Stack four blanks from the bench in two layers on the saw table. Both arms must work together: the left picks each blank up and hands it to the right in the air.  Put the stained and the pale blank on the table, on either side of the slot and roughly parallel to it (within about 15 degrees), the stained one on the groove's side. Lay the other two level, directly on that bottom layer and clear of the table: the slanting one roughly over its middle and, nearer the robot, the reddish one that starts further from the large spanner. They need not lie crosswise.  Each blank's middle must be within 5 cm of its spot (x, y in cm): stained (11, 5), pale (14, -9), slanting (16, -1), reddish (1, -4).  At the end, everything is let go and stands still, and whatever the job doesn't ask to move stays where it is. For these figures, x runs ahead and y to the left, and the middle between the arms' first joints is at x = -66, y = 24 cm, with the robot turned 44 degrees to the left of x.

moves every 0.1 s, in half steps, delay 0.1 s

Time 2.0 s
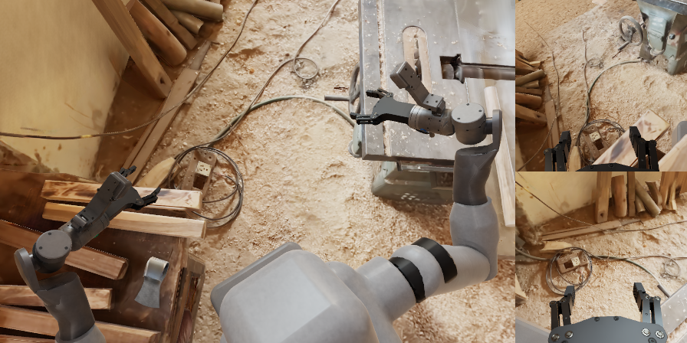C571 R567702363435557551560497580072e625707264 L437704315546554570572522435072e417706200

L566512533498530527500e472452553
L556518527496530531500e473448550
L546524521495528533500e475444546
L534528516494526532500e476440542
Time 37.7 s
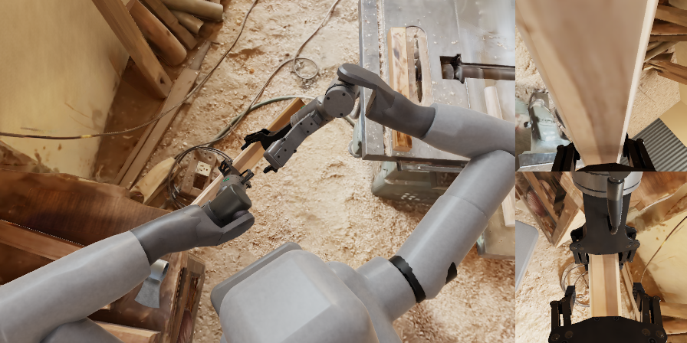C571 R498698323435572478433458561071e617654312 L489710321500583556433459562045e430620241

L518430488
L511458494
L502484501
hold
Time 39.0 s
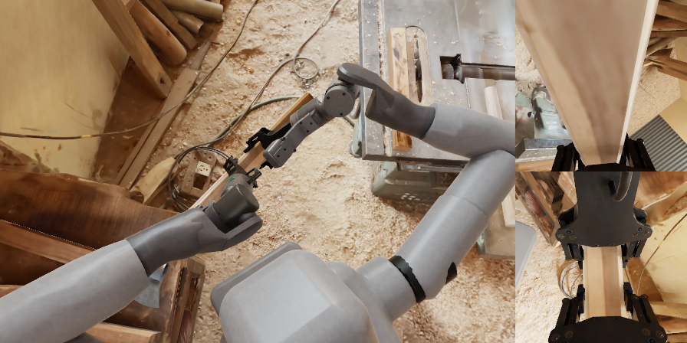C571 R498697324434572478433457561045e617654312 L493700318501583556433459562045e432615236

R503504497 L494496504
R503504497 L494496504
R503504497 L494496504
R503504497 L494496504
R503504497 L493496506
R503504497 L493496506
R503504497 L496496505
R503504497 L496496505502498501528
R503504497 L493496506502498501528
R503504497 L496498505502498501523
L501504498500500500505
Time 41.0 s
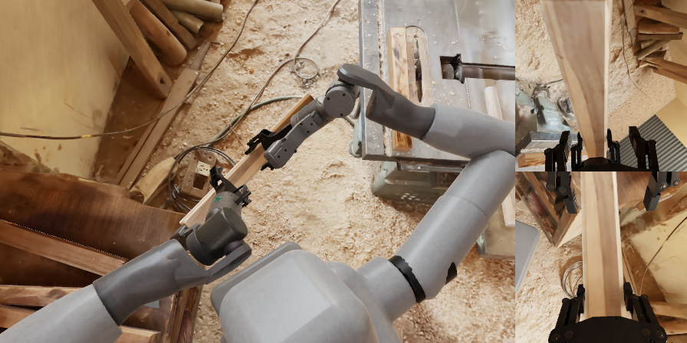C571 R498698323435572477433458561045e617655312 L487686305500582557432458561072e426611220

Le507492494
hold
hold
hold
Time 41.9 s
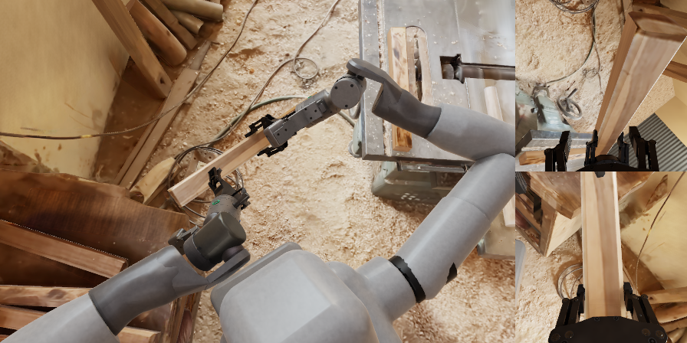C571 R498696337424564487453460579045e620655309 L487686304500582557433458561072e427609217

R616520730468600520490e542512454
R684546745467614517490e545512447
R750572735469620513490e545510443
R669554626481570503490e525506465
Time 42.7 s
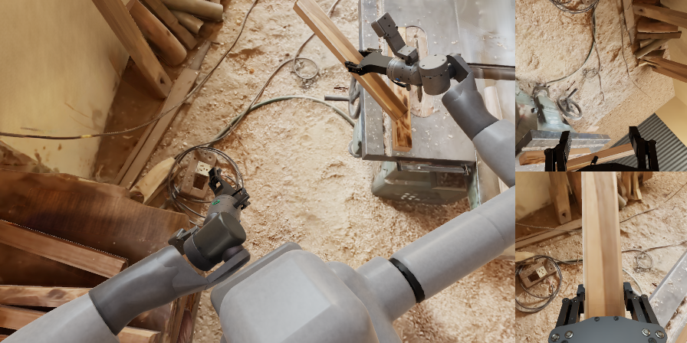C571 R576715408455562564578493562045e634659291 L487686304500582557433458561072e427609217

R767574496478580500490e520504456
R726562490484560491490e517504464
R688556462483548493490e513502468
R680552445483552500490e512502470
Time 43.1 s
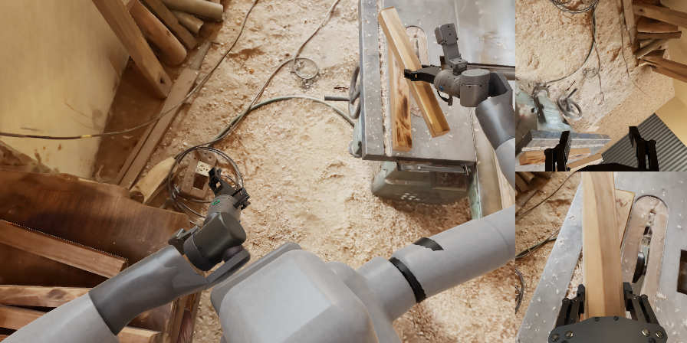C571 R621728407487571569598497521045e638659283 L487686304500582557433458561072e427609217

R710554429481556493490e512500464
R623534446487532495490e507500477
R533514481496508499490e502500494
R504502500
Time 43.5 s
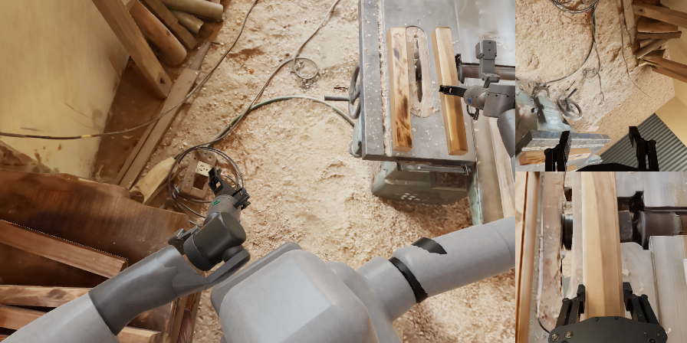C571 R651736396509578562600495492045e639660279 L487686304500582557433458561072e427609217

hold
hold
hold
L489496511500494494500e494504498
L452492539504474480500e480516490
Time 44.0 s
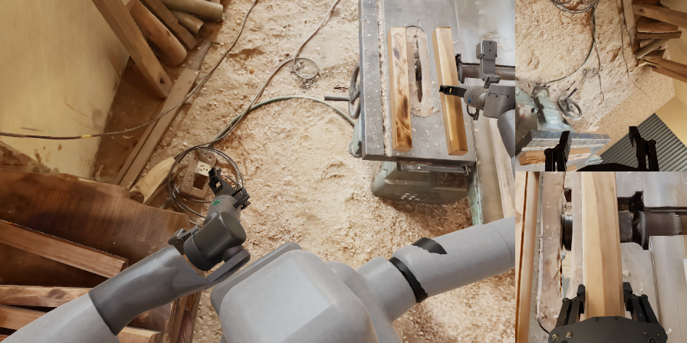C571 R651736396508578562600495492045e639660279 L487686305500582557432458560072e426610217

L393488573510446465500e463532481
L322500588512418455500e449546471
L250526574512396449500e441558459
L188566531508380449500e440568450
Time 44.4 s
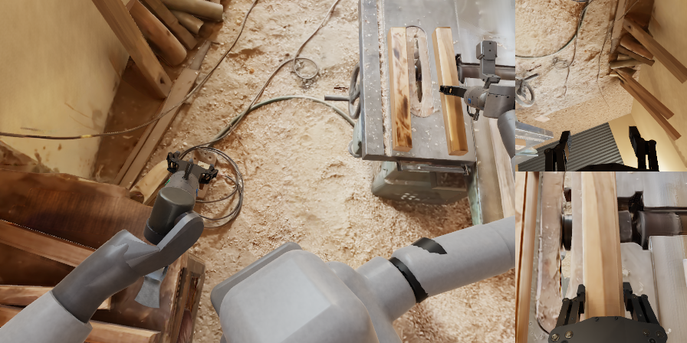C571 R651736396509578562600495492045e639660279 L460684319494577563404477519072e419616213

L302556500500428472500e465544469
L294584456496424477500e470546468
L222628397493388469500e463562453
L303604410489422480500e475546466
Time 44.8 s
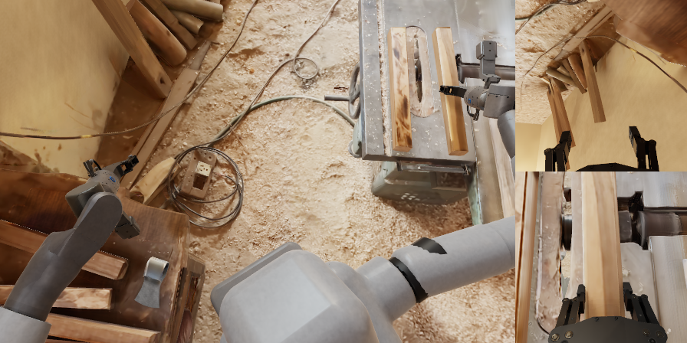C571 R651736396509578562600495492045e639660279 L409699316472580553412502452072e411627204

L348606380487432484500e482540469
L329628332484412481500e481546456
L346638309477416482500e482548458
L423584376485452490500e491530475
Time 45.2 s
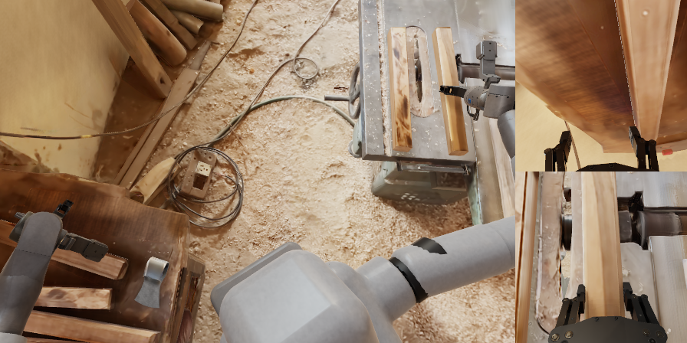C571 R651736396509578562600495492045e639660279 L372723287460589523456503410072e406636196

L473532450494482498500e496512490
L496508490
hold
hold
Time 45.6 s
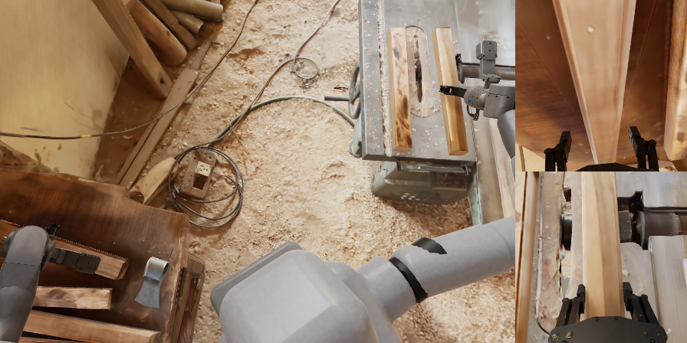C571 R651736396509578562600495492045e639660279 L365730277460591513469500405072e405639194

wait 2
R500508500 L499508497
R500518500 L499512497
R498522499 L499514497
R496522499 L497516497e491534490
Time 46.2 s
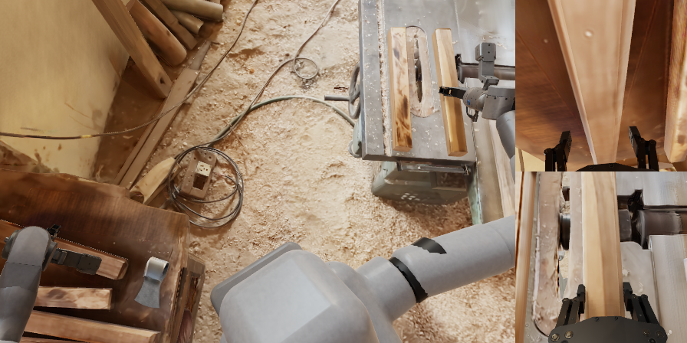C571 R652738396509578562600495492045e639660279 L365732276460591513469500405072e405640194

R498522499 L497520497e489542489
R498524499 L503528499
R498522499 L502528501
R498522499 L500528500
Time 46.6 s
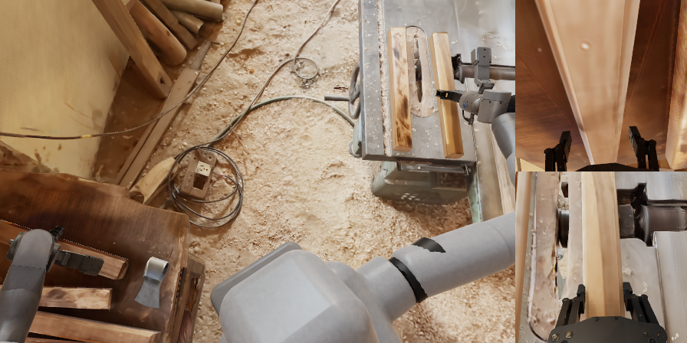C571 R652743396509578562600495492045e639660281 L365736276460591513469500405072e403646193

R500522500 L500528500500500500488e494532500
R499524497 L499528497498498499488e493538497
R500520496 L503524499499498497493
R497516497 L502514501
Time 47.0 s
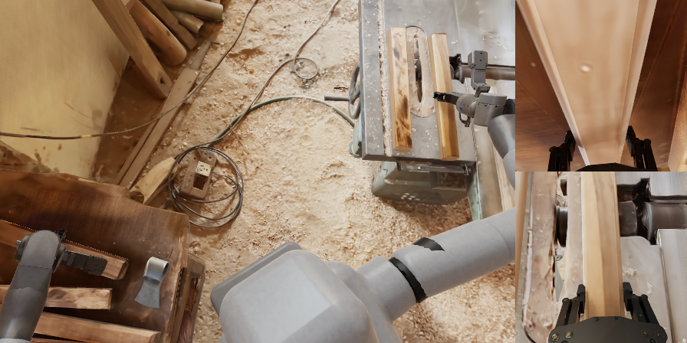C571 R652746397509577563600495492045e638659283 L365741276460591513470500405061e402650193

R498514495496500500528 L499504502500500500460
R497512492496500500528 L499500502500500500460e500510496
R497510490496500500523 L499500502503500499460e499510493
R499508493497500501507 L499500502503500499460
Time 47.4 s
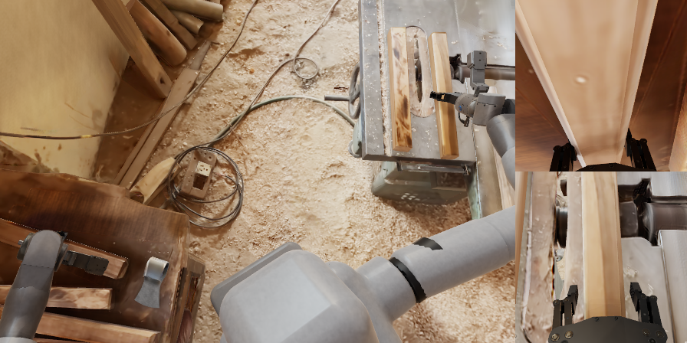C571 R652747397509577563600495492068e638659284 L365742276460591512470499405053e402651193

R499508493 L499500502500500500460
R499508493
R500504496
R499490497 L500484500
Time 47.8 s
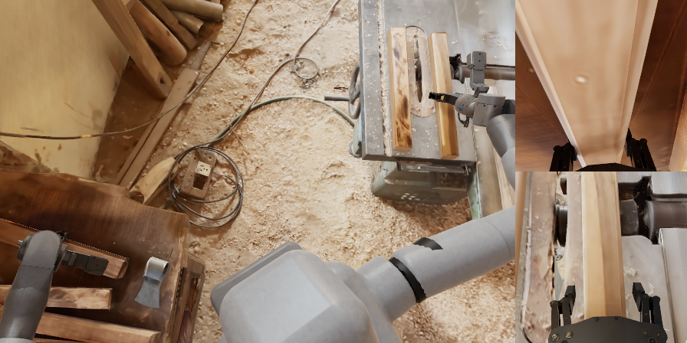C571 R651747397509577563600495492071e638659283 L365742276460591512470500405053e402652193

R499474497 L500468500
R499448502 L499440504
R499432504 L496418509
R498420506 L496404511
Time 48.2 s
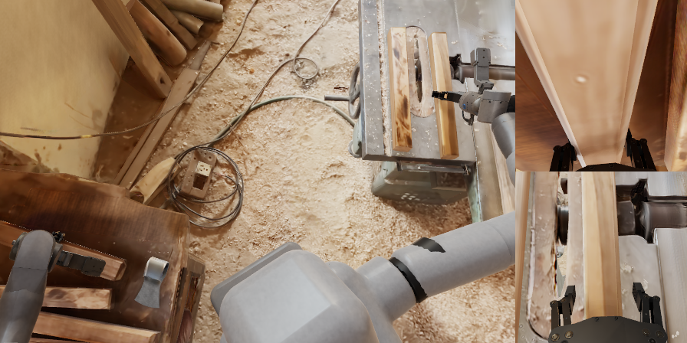C571 R652741396509579561600495492071e639660280 L365736274461591511470498405053e403650191

R498416506 L496400509
R500448506 L496434509
R500480506 L494472509
L497494501
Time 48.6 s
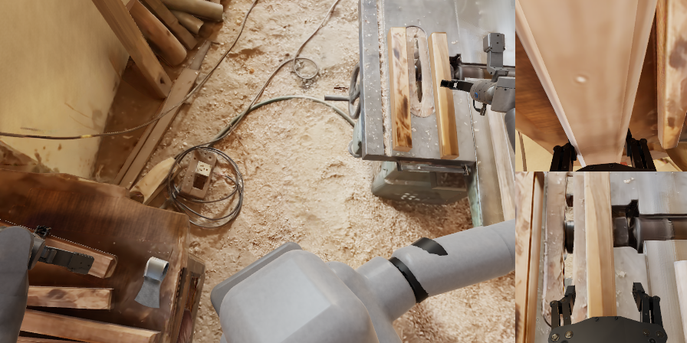C571 R651729396508578562600495492071e640660277 L365722276460591512470499405053e403648189

L497494501
L499494502
L499494502
L497494501
L497494501
L499496502
hold
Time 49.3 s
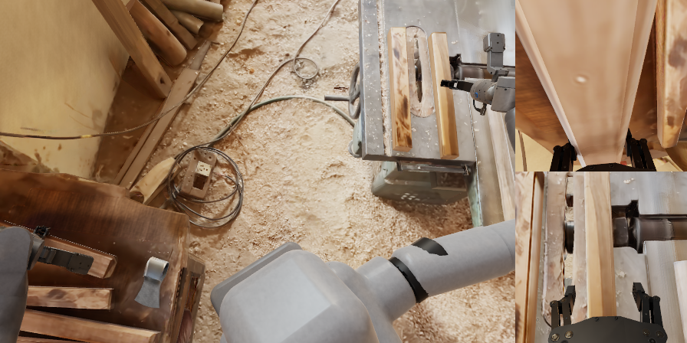C571 R651729396508578562600495492071e640660277 L365722276460591512470500405053e403648188

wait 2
R484496507501496498500e499500504
R443482529507482499500e497498512
R379462555513464501500e492496525
R313444567517448500500e488494536
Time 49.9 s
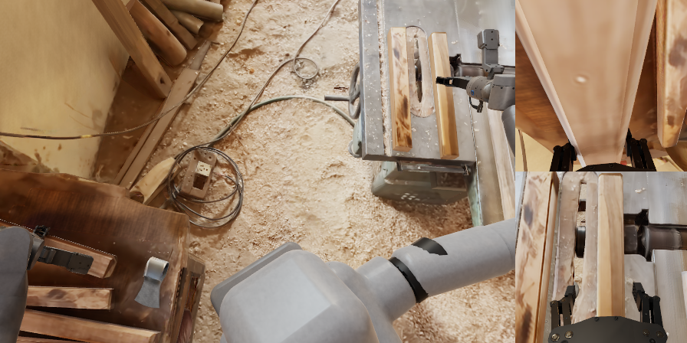C571 R644726400503576565600495501071e639660279 L365721276460591512470500405053e403648188

R257430562523432501500e484494545
R210422534525416502500e480494550
R181422490523406501500e473494556
R167426439522398498500e469498561
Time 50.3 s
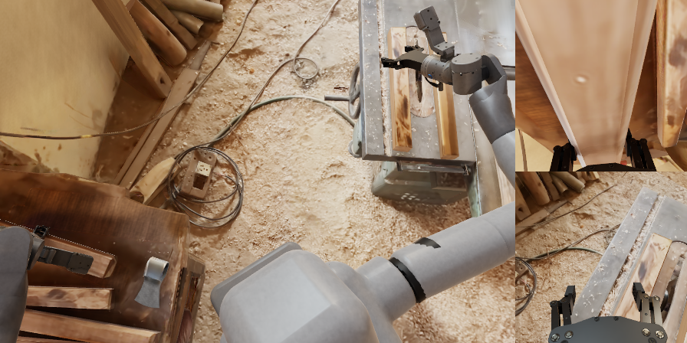C571 R591710410466564569585491551071e636658287 L365721276460591512470500405053e403648188

R305462449512438498500e481500537
R315464419514436497500e479500537
R265456356522406494500e468502547
R322466385512434498500e474502537
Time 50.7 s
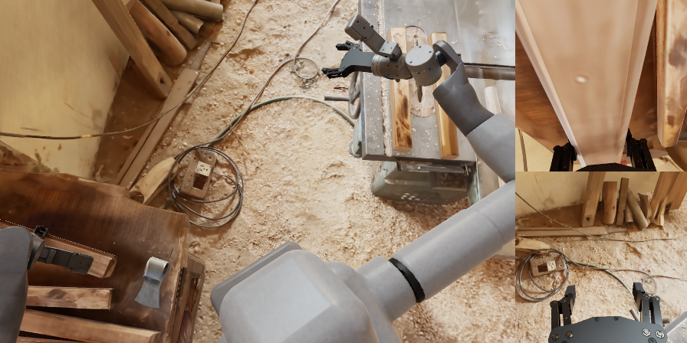C571 R542700393433558546542479588071e631658296 L365721276460591512470500405053e403648188

R365480374511438494500e476504533
R349488314520412487500e466508542
R347490274523400486500e456510549
R404504300522412483500e459512542
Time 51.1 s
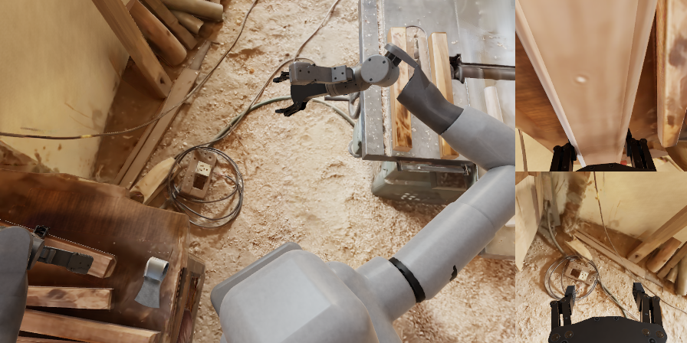C571 R509696360421560509485466593071e625659305 L365721276460591512470500405053e403648188

R443508330522426483500e463512537
R470510367520440487500e470510527
R486510406515456491500e477508519
R494508446509476495500e487506512
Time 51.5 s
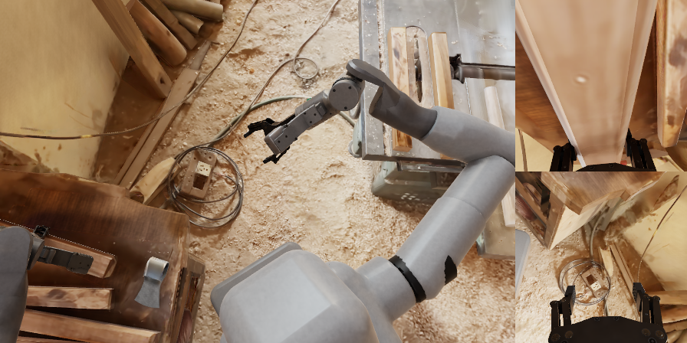C571 R499697328432570481439458567071e618661311 L365721276460591512470500405053e403648188

R496504477503490499500e494502504
R499502493
hold
hold
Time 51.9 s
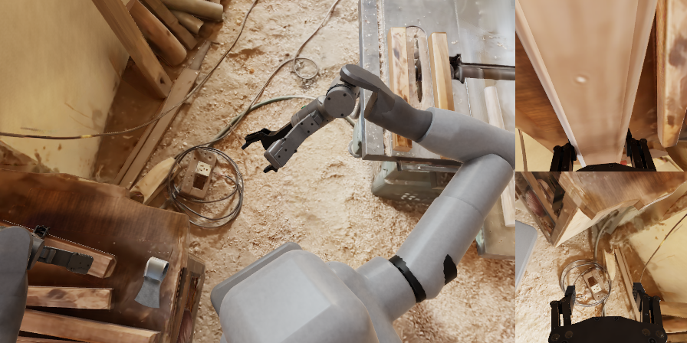C571 R498698324434572478433457561071e617662312 L365721276460591512470500405053e403648189

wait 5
L507494516501508503490e500498506
L532480560500530511490e498490527
L577464619497560518490e498482558
L637460663495588524490e500478586
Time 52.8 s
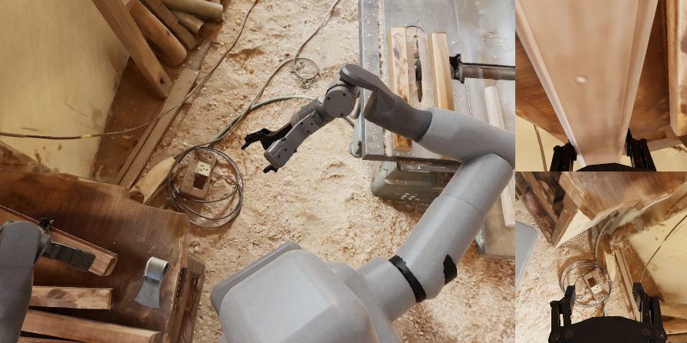C571 R498698324434572478433458561071e617662312 L369718284457588518455497411053e403646193

L696464678493606527490e507480606
L755476665489618528490e516486621
L798490633487624527490e527496630
L817504587485622526490e538506630
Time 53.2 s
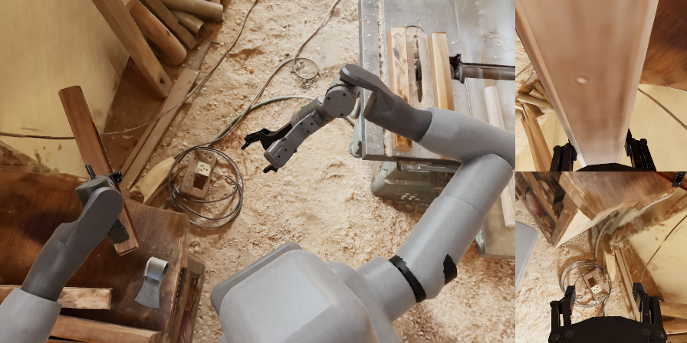C571 R498698324434572478433458561071e617662312 L412710319465582546407478470053e406643214

L809510536486612524490e547514625
L779510498491600522490e549520608
L728506474494582519490e547522586
L665504465497560514490e539520563
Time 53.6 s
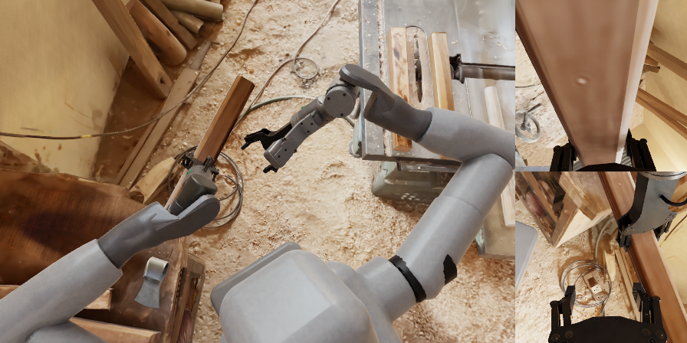C571 R498698324434572478433458561071e617662312 L472711326492582557420461545053e414645238

L596500476500534506490e524514536
L534502490499512502490e510506513
L505502498
hold
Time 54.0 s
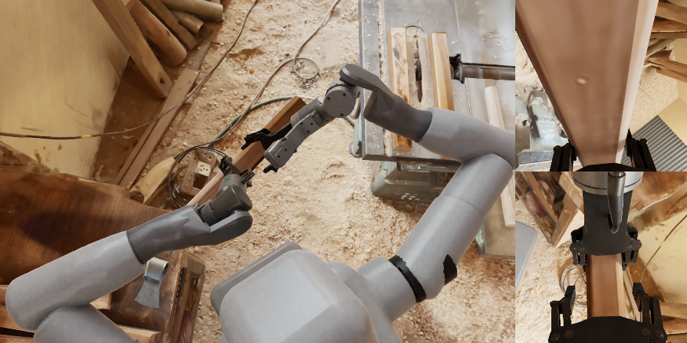C571 R498698324434572478433458561071e617662312 L489711322500582557433458561053e419646245

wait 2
L507476492
L518452483
L523434486e523416486
L520434487e527406481
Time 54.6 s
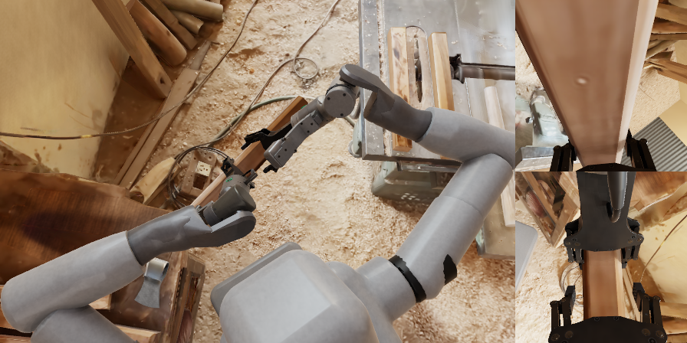C571 R498698324434572478433458561071e617662312 L492705319501583556433459562053e421641245

L507458494
L499486502
hold
hold
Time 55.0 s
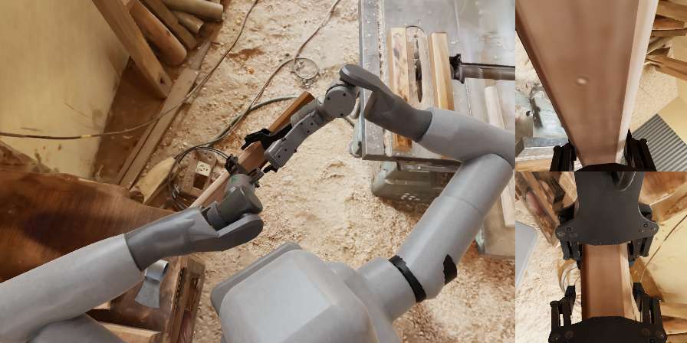C571 R498698324434572478433458561071e617662312 L494699318500582557433458561053e424631242

hold
R500500500500500500460
R500500500500500500460
R500500500500500500460
R501502498501500498460
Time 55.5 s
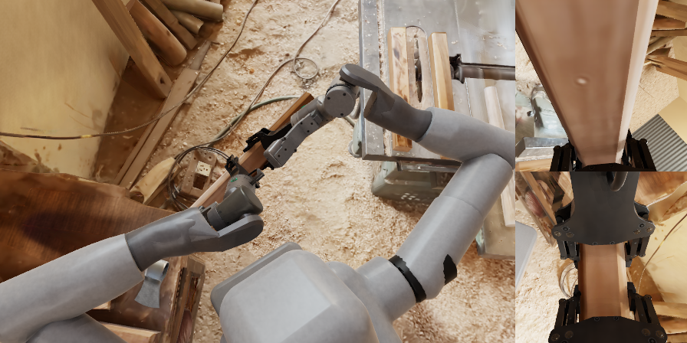C571 R498698324434572478433457561053e617662312 L494699318501582557433458562053e424631242

R501502498500500500460
R501502498500500500460
hold
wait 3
L497500501500500500520
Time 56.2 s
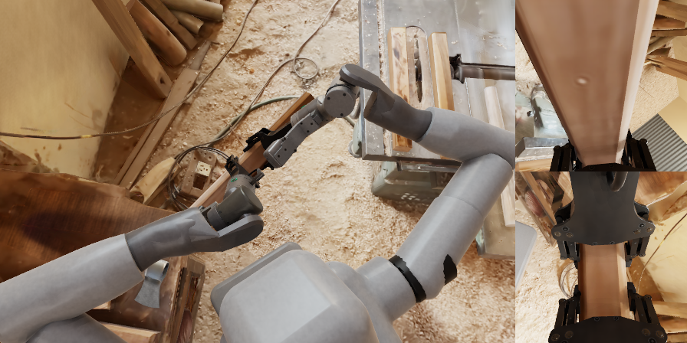C571 R498698324434572478434457561053e617662312 L494699318500582557433458562053e424631242

L497500501500500500520
L500500500500500500516
L504502495
R499496502 L504502495
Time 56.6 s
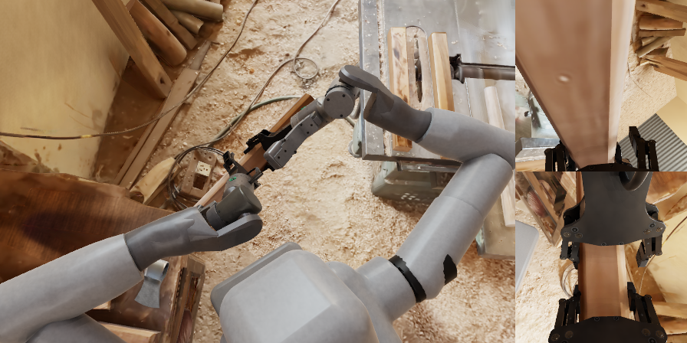C571 R498699323434572477433458561053e617662312 L493698319500582557433457561072e423631242

R499496502 L503502497
R499496502 L501502496
R497496501 L495474470
R497496501 L488444444
L477428435e487434415
L471430428e486438402
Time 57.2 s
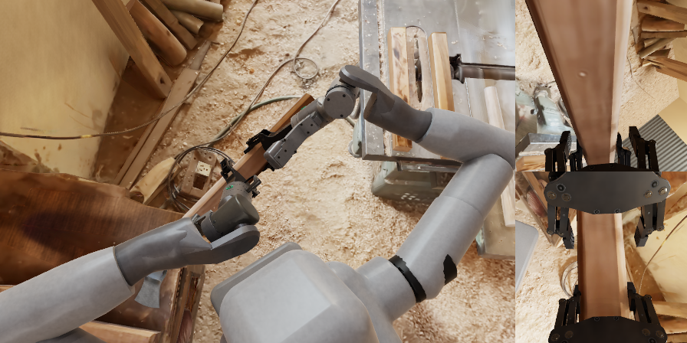C571 R498699323434572478433458561053e617662312 L492692310501583556433459562072e422626236

L476456458
L491484490
hold
hold
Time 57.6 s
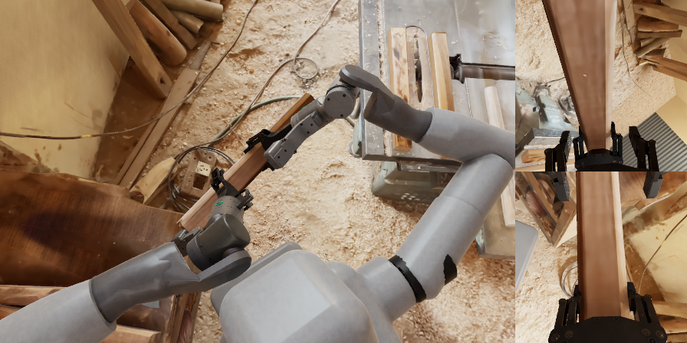C571 R498698324434572478433458561053e617661312 L489684303500582557433458561072e420620225

hold
R501502507498502499490e499500502
R507508525493508497490e500498500
R518518552486518497490e503494497
R528526580483528495490e507490494
R544534604479536494490e510488491
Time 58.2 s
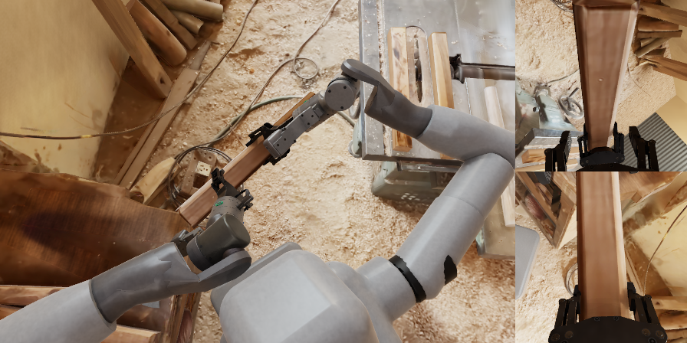C571 R500700330433571478438463570053e617661312 L489684303500582557433458561072e420620225

R562540624476544495490e513488490
R585548642474554494490e514486486
R609552652474560494490e517486485
R637554659476564495490e517488485
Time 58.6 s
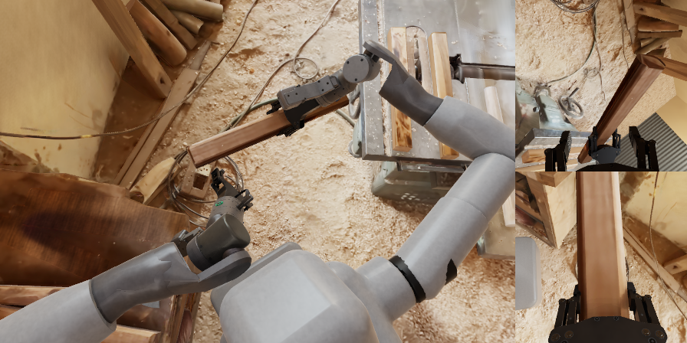C571 R514709356430571489465480592053e619658310 L489684303500582557433458561072e420620225

R663556656478568495490e518490483
R690556650482570497490e518490483
R713550635484570496490e516492483
R728542618489570496490e516496483
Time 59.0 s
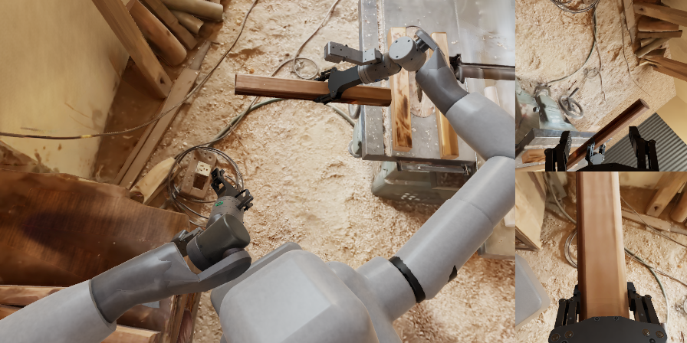C571 R548720387432572512513496599053e623656307 L489685303500582557433458561072e420620225

R736534595493568495490e516498481
R737528570496564494490e516498483
R726518548498560495490e513500484
R708508530500552494490e512502486
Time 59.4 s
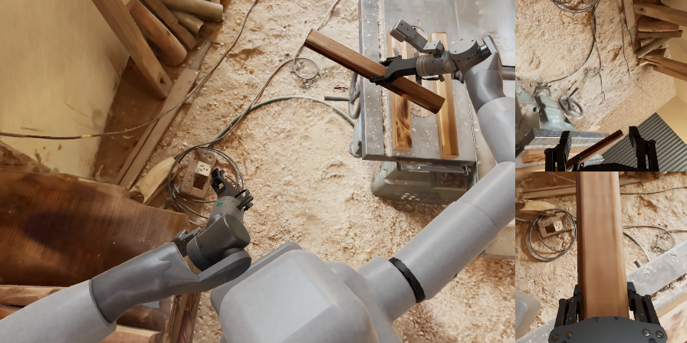C571 R596727405446575538557499582053e626656303 L489685303500582557433458561072e420620225

R682502513500544494490e509504489
R649498504502536494490e507502492
R608498498501524496490e505502493
R562496497501514498490e501502498
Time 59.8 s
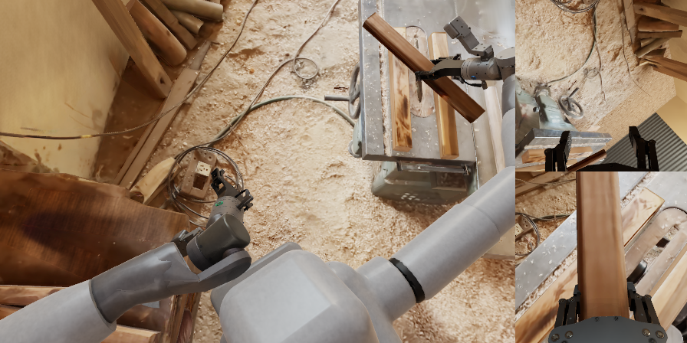C571 R630727408463576553579496561053e628656301 L489685303500582557433458561072e420620225

R525500497e501500498
R504500500
hold
hold
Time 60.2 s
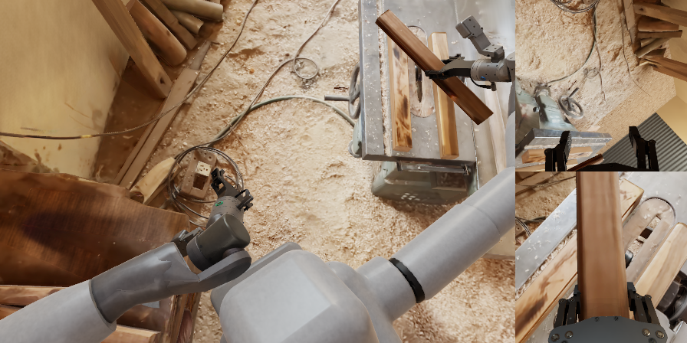C571 R635727408466576555582495557053e628656300 L489685303500582557433458561072e420620225

R501502496
hold
hold
hold
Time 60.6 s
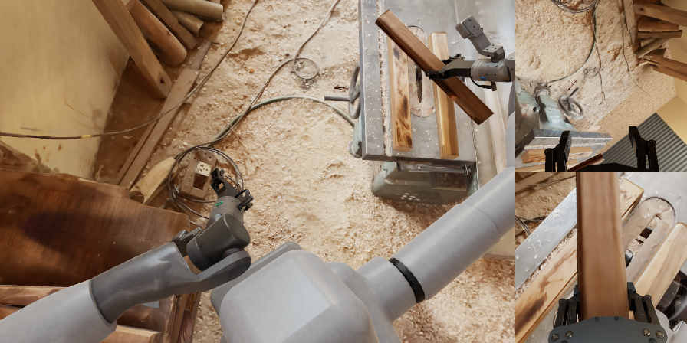C571 R635727408466576555582495558053e628656300 L489685303500582557433458561072e420620224

hold
L499500502499498497500e498502499
L499498504501494487500e485516494
L492496510502486475500e467540487
L485496511502480464500e453562479
L471496514502472453500e444580467
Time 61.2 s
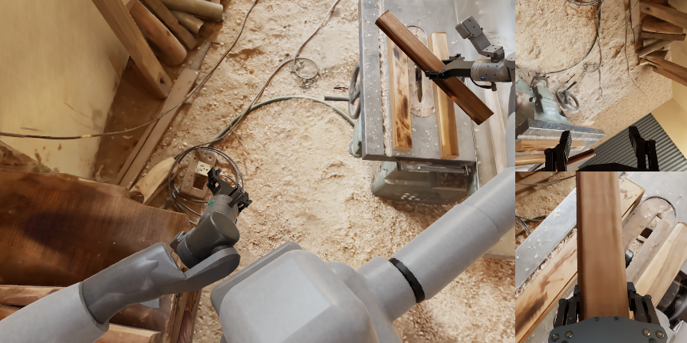C571 R635727408466576555582495558053e628656300 L487684305506581558424466556072e415625222

L449500514500462446500e440594450
L423510514499452444500e445604433
L396524507496444445500e456608416
L369544494493436448500e470604397
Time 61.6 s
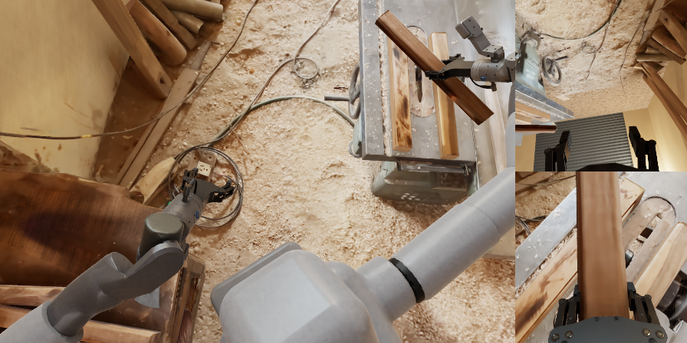C571 R635727408466576555582495558053e628656300 L475684308518576563404499529072e405644210

L346564475490428451500e485592382
L331586449483422456500e503574370
L324602418477418465500e522550366
L328608387474418474500e537522366
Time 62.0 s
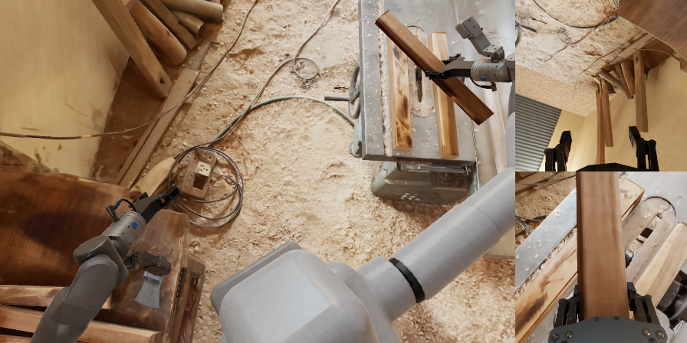C571 R635727408466576555582495558053e628656300 L442697301508576564409532475072e403660186

L339608360469420481500e549496373
L354598338466422488500e556474387
L375580324465428497500e559456403
L399564321465438501500e559436423
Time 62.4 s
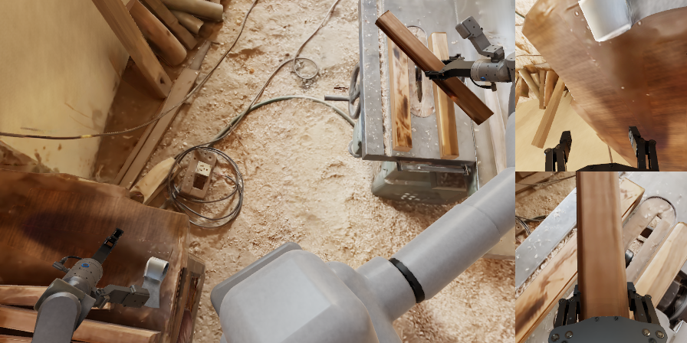C571 R635727408466576555582495558053e628656300 L409717271485588544443529423072e412659161

L422546330464446505500e555428444
L440526349467456506500e547432465
L458512380474466507500e538440476
L471504411481474505500e527456487
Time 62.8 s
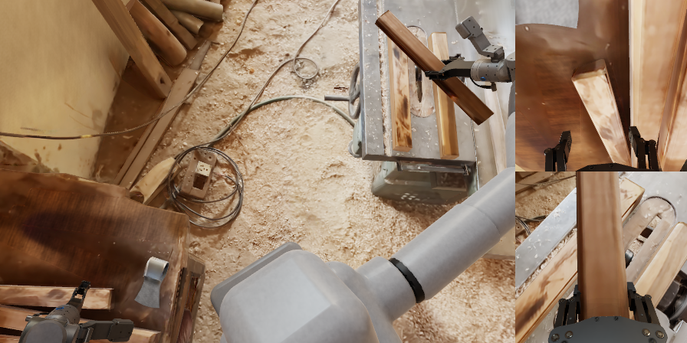C571 R635727408466576555582495558053e628656300 L393725238471594515476508403072e423647150

L486502449488486504500e515474495
L496502479495496502500e507488499
L500502496
hold
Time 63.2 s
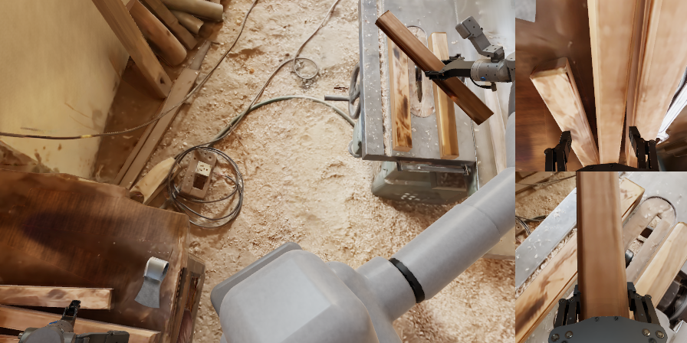C571 R635727408466576555582495558053e628656300 L391726229468594505484500401072e426641149

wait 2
R500504500 L497508497
R500506500 L495516496
R502508501 L497520497
R501508503 L497520497
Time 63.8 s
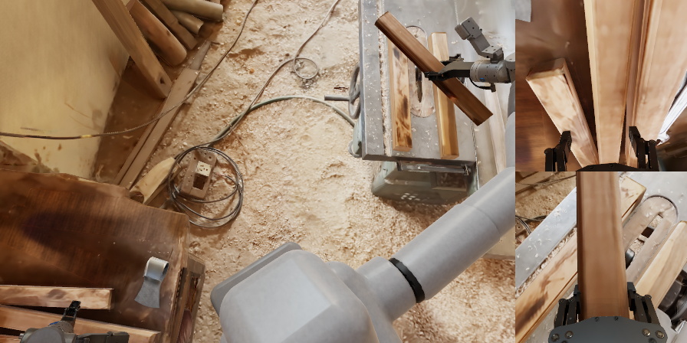C571 R635728408465576554582496558053e628656301 L390727229467594505484500401072e426641149

R502510501 L499518497
R502508501 L501516498
R502508501 L502516501
R502508501 L500516500
